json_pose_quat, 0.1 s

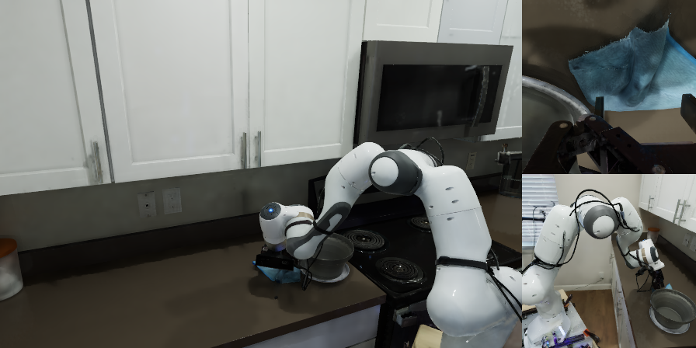R 631 -196 58, 15 -46 -88, 94 34 -2, 73. Camera 26 777 794, 56 -77 -30, -81 -59 0
{"arm": {"position": [0.631, -0.196, 0.058], "rotation": [0.197, 0.557, 0.793, -0.149], "gripper": 0.073}}

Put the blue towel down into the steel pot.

{"arm": {"position": [0.646, -0.202, 0.018], "rotation": [0.197, 0.558, 0.794, -0.139], "gripper": 0.069}}
